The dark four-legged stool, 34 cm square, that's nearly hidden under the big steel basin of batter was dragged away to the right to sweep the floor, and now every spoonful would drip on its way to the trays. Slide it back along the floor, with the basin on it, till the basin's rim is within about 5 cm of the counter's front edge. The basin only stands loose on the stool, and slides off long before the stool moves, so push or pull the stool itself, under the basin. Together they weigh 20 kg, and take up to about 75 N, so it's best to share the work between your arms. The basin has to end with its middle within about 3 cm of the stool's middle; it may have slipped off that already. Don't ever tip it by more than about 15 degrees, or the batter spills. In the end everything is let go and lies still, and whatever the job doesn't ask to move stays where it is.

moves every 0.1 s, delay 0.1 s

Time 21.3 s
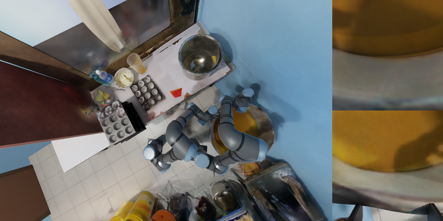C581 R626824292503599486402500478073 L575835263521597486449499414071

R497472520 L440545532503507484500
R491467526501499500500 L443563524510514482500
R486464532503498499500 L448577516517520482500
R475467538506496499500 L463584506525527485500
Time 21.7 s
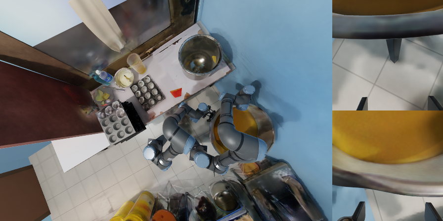C581 R625818297503599486403500478072 L562846270533594488443510418071

R465471542509495498500 L476587499531531488500
R455484537508491498500 L492588493536534491500
R447496531508488497500 L504588489539534493500
R446514514503485496500 L517590486541534493500
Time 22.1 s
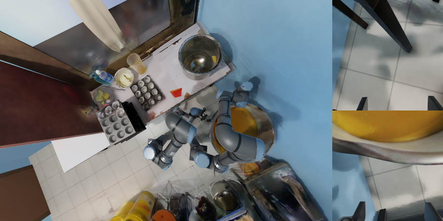C581 R616813306505600492404502473072 L557867271541591503427535442071

R447527500498482495500 L527592483541534492500
R452541484492481492500 L534593481542533490500
R457550473488480489500 L538593479542532489500
R458556467485480482500 L535588476542531488500
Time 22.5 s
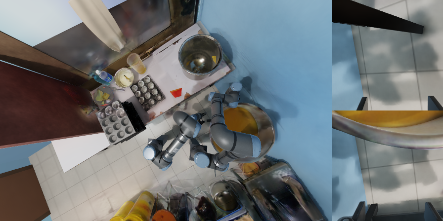C581 R604820306511599491409506459072 L564889267551583521419555480071

R457559465483480476500 L531582474543530487500
R456557464483481469500 L525573472544530487500
R456555464484482463500 L520566471545529487500
R462555456485482459500 L518559469545528488500
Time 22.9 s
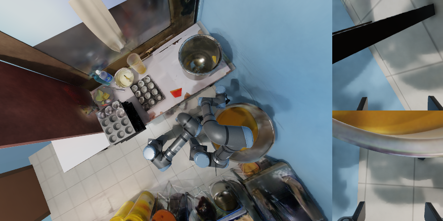C581 R594834297533592480419517444072 L572909262567567533426563521071

R469555448486482457500 L516553467546527489500
R479556438483482456500 L518548465547526491500
R488557431481483457500 L520544463548525492500
R494556432475485459500 L524540463549523495500
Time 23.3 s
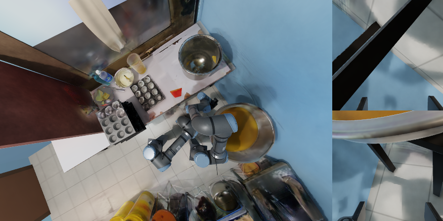C581 R586849284566571475437534430072 L576921255580546538440553560071

R498554435471488462500 L527536464549521497500
R499549444467491464500 L530529472546516501500
R499544453465494466500 L533524481543512505500
R500537462465495467500 L530517491535507507500
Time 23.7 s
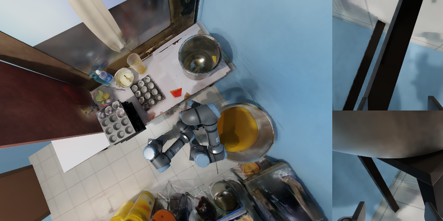C581 R586862268586540468454531417072 L583930248587529539453525585071

R500532468465496468500 L528513499528504509500
R503528473466495467500 L520508502518502507500
R505526476467494466500 L513505502511501505500
R508524479471492467500 L507503501506500503500
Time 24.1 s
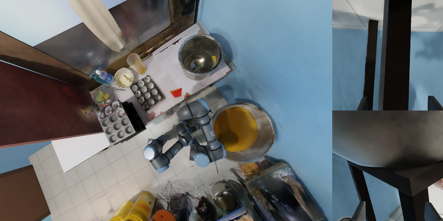C581 R586870260593505464463516408072 L589932247587525542455503589071

R511523481473490469500 L503502500503500502500
R511521485479490475500 L501502499
R511519488483490480500
R508513492489492487500
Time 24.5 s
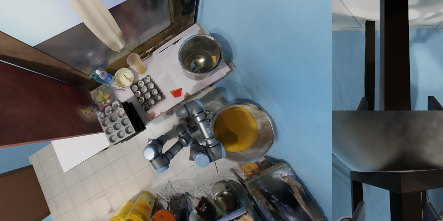C581 R589875255593475473473504404072 L590933247587525543455500590071

R505509496493495492500
R503505498496497496500
R501502500498498498500
hold
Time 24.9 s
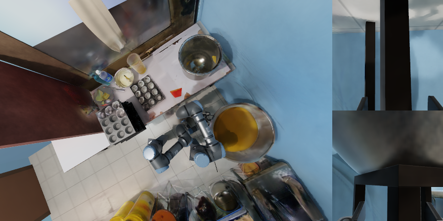C581 R590877254592468478477500403072 L590933247586526543455500590071

hold
hold
hold
hold
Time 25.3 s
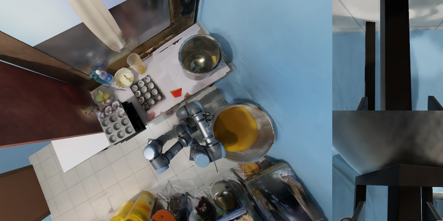C581 R590877254592467479478500402072 L590933247587526543455500590071

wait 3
R503502498500500501500 L503500502
R505505497500499501500 L506500504500498500500
R511509494500496503500 L512501507499497501500
R516513492501494503500 L517503510499495501500
R524518490501491504500 L522503513498494502500
R529521489501489505500 L526503516498493502500
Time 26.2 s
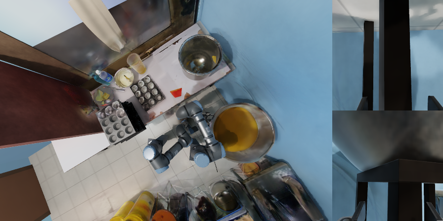C581 R593880253594469482481500402072 L593933249585526545453500588071

R532520491501488505500 L526500518498494502500
R533519494500489504500 L525499519499494502500
R527514499500491503500 L517498517499496502500
R521510503500493502500 L510498515500497501500
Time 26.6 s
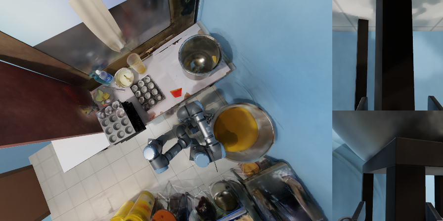C581 R600884251596473491491500400072 L599933253582528549449501586071

R514506503500496501500 L504499511
R508503502 L501500507
R505502501 L500500505
R503501500 L500501502
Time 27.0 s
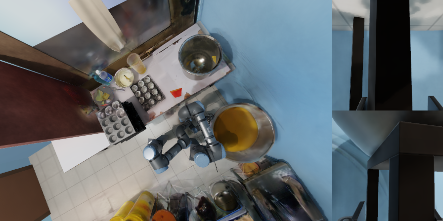C581 R603886252596474495495500400072 L600933256582529550447500585071

R502501500
hold
hold
hold
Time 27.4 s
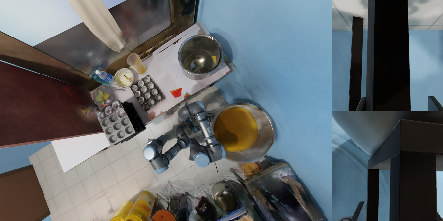C581 R604886252596474495495500400072 L600933256582528550447500585071

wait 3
R499500499500498499500 L499500499
R499500499500497498500 L498500498500499501500
R498500501499496497500 L498501500
R498500503499495496500 L498499502
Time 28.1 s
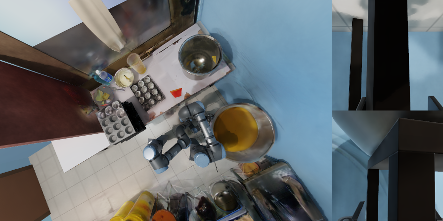C581 R604886252596473496496500400072 L599934256581529551447500585072

R498500505499496497500 L500497504
R498500506500497498500 L499497506
R498499506 L499496507
R498499506 L499496507
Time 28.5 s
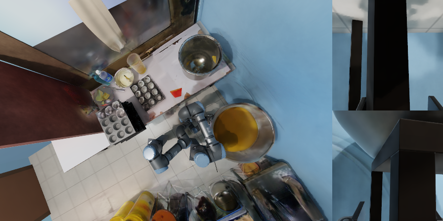C581 R604886253596471499499499400072 L599934256581530551447500585072

R498499506 L499496509
R497499507 L498495510
R497499508 L498495511
R496499509 L497495512
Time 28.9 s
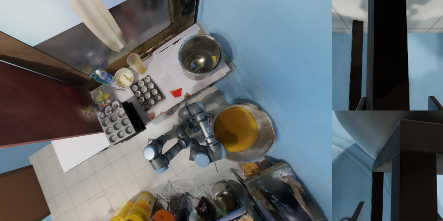C581 R603886253595470499499499400073 L599934256581530550447500585072

R496499510 L498494514
R495499512 L497494516500498500500
R495499514 L497494517
R495499515 L497493519500497500500
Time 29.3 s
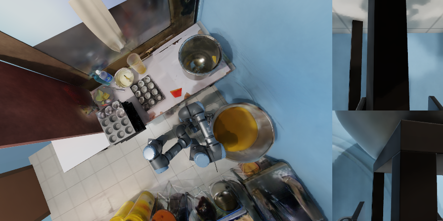C581 R603886254595470499499499400073 L599934257581531550447500585072

R495499516500499502500 L497493520500497500500
R495499516 L498492521500497500500
R495499517 L497492523500496500500
R495499517501499503500 L497492523500496500500
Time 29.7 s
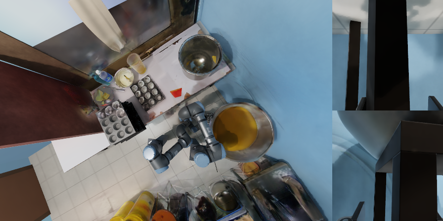C581 R603886256595470500499499400073 L598934258581531550447500585072

R494498520501499503500 L497492525500496500500
R494498521501499503500 L496492526500496500500
R494498520 L497492525500496500500
R494499521501499503500 L496492528500496500500
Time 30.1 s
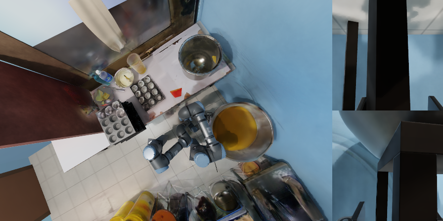C581 R602886258596472500499499400073 L598934260580532551446500584072

R494499522501499503500 L496492529500495500500
R494498522501499503500 L496492528500495500500
R494498524501499503500 L496492530500495500500
R493498525501499503500 L495492531500495500500
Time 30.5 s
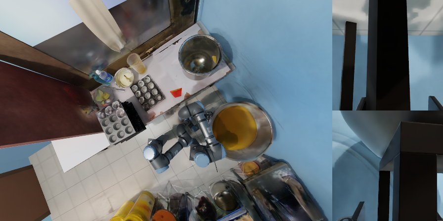C581 R602886260596473500499499400073 L598934262579533552445500584072

R493498526501498503500 L495492532500495500500
R494498523500499503500 L496492530500496500500
R493498525500498503500 L496492532500495500500
R493498526500498503500 L495492533500495500500
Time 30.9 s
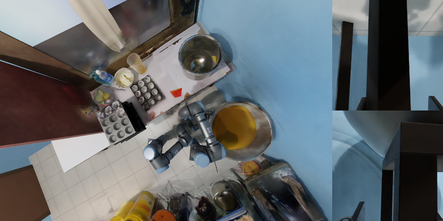C581 R601886263597474500500499400073 L597934265578534552444500583072

R493498524501499503500 L495491531501495500500
R493498524501499503500 L495491532501495500500
R493498523501499503500 L496491532500495500500
R493498525501499503500 L495491535500495500500
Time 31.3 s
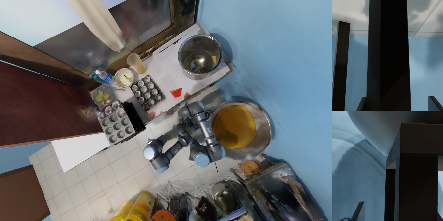C581 R601886265597475501500498400073 L596934266577534553443500582072

R492498525501498503500 L494491536500494500500
R493498522501498503500 L494491532500494500500
R492498524501498503500 L493491533500494500500
R491498526501498504500 L492491536500493501500
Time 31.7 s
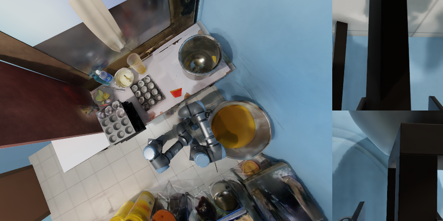C581 R600886268597476501501499400073 L596934269576535554442500582072

R491498524501498504500 L492491535500494500500
R491498522501499503500 L493490532501494500500
R491498523501498504500 L492490534500494500500
R491498521501498503500 L492491532501494500500
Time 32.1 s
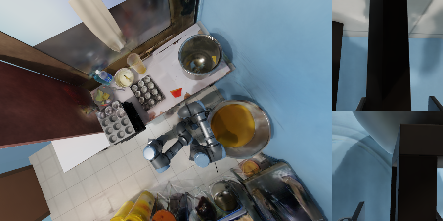C581 R599886271598478502502499400073 L595934272575536555441501581073

R492498519 L493491528501494500500
R492498518 L494490527501494500500
R493498517 L494490527501495500500
R492498518501499502500 L493490528501495500500
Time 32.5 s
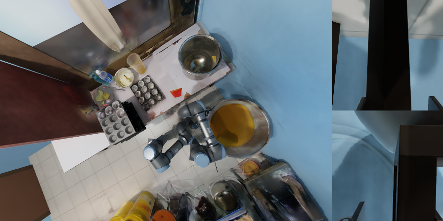C581 R599886273598479502502498400073 L595934274574537556440500580073

R492498518 L494490527501495500500
R493498518501499503500 L494490527501495500500
R493498517501499503500 L494490526501495500500
R493498517501498503500 L494490526501495499500
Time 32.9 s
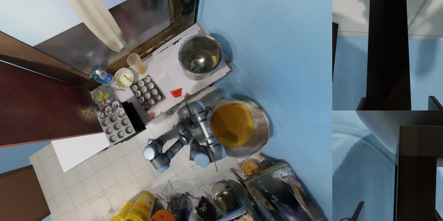C581 R598886275598480502502499400073 L594934275573538557439500579072

R493498515 L495490524501496499500
R493498516 L495490525501495499500
R493498517 L494490526501495499500
R493498517501498502500 L494490526501495499500
